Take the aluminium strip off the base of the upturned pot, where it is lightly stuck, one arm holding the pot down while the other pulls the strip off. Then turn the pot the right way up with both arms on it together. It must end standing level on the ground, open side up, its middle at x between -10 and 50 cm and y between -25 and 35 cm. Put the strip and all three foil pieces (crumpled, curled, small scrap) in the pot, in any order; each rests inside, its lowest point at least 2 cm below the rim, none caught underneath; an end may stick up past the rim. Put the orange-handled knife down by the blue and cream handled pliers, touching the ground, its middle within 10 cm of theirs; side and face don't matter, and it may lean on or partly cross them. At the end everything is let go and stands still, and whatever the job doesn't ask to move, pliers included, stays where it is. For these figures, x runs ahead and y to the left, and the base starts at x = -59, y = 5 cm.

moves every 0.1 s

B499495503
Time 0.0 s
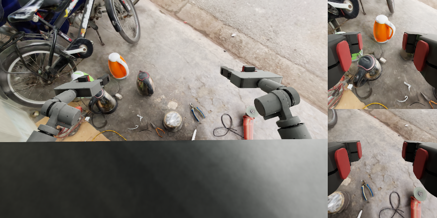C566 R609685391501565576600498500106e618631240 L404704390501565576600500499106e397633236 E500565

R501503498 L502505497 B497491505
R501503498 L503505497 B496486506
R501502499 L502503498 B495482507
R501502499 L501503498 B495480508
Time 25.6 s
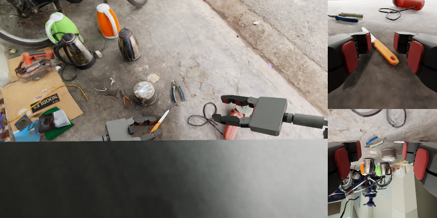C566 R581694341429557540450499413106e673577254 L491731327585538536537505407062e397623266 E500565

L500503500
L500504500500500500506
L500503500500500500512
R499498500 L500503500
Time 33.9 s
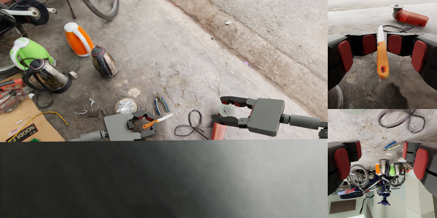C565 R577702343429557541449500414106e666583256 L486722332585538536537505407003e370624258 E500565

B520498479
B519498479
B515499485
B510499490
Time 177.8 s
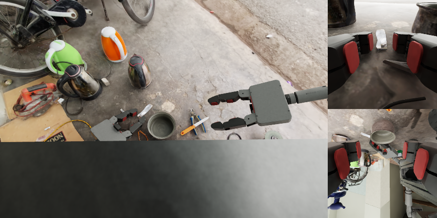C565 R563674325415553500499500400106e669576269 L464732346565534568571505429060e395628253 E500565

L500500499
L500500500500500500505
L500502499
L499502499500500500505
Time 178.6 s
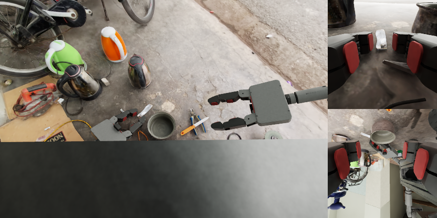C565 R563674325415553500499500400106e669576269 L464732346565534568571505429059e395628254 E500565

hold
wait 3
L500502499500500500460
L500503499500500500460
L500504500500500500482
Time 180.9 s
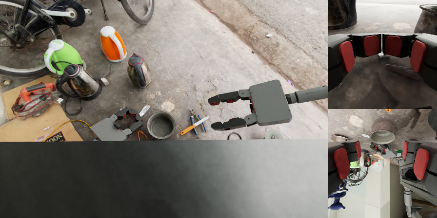C567 R566675319415553500499499400106e672577263 L467731343565533568571505430001e400629248 E500565

L501501499e492502502
L501501499e491502502
L501501499e491502502
Le491502502
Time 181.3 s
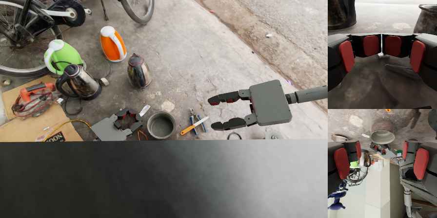C567 R566675319415553500499499400106e672577263 L467731343566533568571505429001e400628249 E500565

Le491503501
Le491503501
L500495499
L501489499
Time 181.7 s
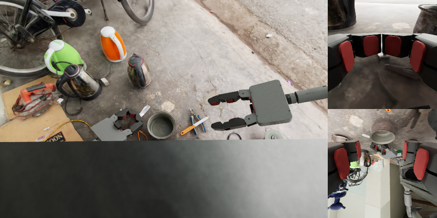C566 R566675319415553501499499400106e672577263 L467731342566534568571505429001e400628247 E500565

L501477499
L501468500
Re501502501 L501458500e510510401
R501504500e501506500 L498455494e502509405
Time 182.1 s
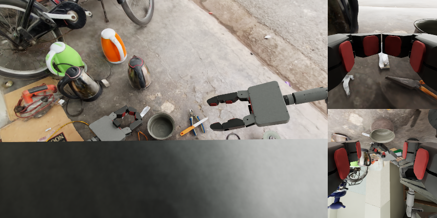C566 R560677325415553500499499400106e666578270 L461724350566534567570505429001e397630238 E500565

R501507501 L499445494e493499423
R501504500 L504440496e488492446
L505455494
L503465495
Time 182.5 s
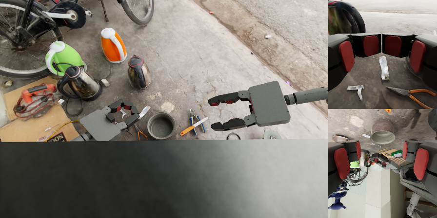C565 R564677325415553500499499400106e669577270 L462700348564534568571506430001e396626214 E500565

L504481497
L505494498
L504499498
L504498498
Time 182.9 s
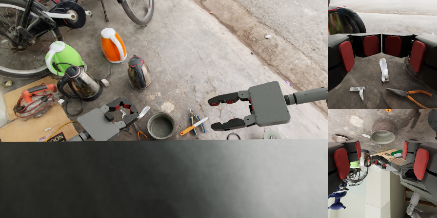C565 R564676325415553500499499400106e669577270 L462697348564535568571506430001e394625212 E500565

L504498499
L505499499
L503499499
hold
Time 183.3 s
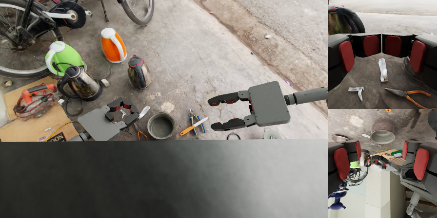C565 R564676325415553500499499400106e669577270 L463697348565534568571505430001e394625212 E500565

hold
hold
L500502500500500500514
L500503500500500500508
L500504500500500500506
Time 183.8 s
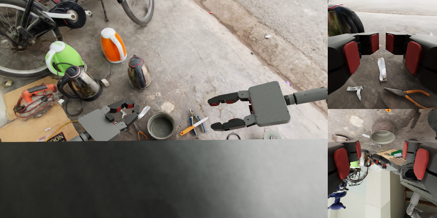C565 R564676325415553500499499400106e669577270 L463698347565535568571505430009e394625212 E500565

L500504499500500500505
L500504499500500500505
L500503500
L499502500500500500505
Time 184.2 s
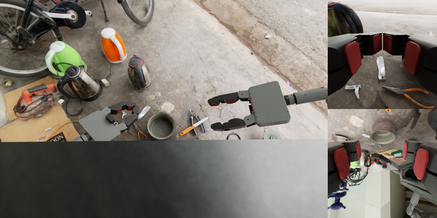C565 R564676325415553500499499400106e669577270 L464700346565535567571504429003e395625212 E500565

L499503500500500500508
L500504500500500500508
L500504499500500500507
L500503499
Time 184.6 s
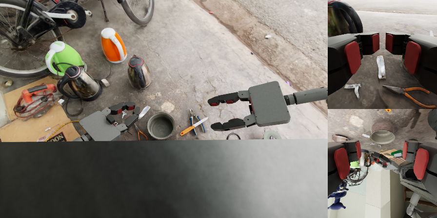C565 R564676325415553500499499400106e669577270 L463701346565535567571504429017e395626213 E500565

L499503500
L500503500
L500503500
L500503500500500500508
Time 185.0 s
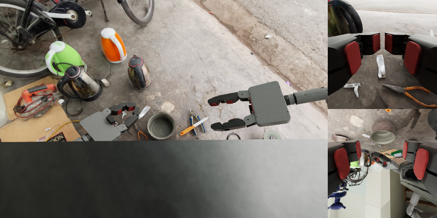C565 R564676325415553500499499400106e669577270 L463702346565535567571504429013e396626213 E500565

L499503500500500500509
L500504499
L500504500500500500510
L500504500500500500513
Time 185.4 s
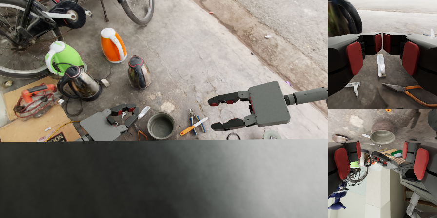C565 R564676325415553500499499400106e669577270 L463704346565535567571504429017e396626214 E500565

L499503500500500500511
L499502499
L500503499500500500504
L500504500501500500509
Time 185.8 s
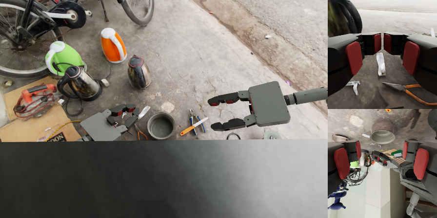C565 R564676325415553500499499400106e669577270 L463705345565535567571505429012e396626215 E500565

L500504500501500500511
L500503500500500500513
L500503500
L499503500
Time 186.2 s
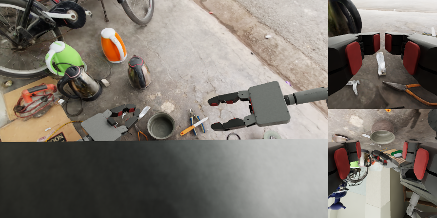C565 R564676325415553500499499400106e669577270 L463706345565535567571505429014e397626216 E500565

L499503500500500500505
L500503499500500500518
L500504499500500500518
L500504500
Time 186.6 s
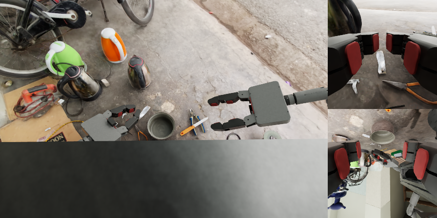C565 R564676325415553500499499400106e669577270 L463708345565535567571505429018e397627216 E500565

L500503500500500500507
L500503500500500500523
L499504500
L499503500
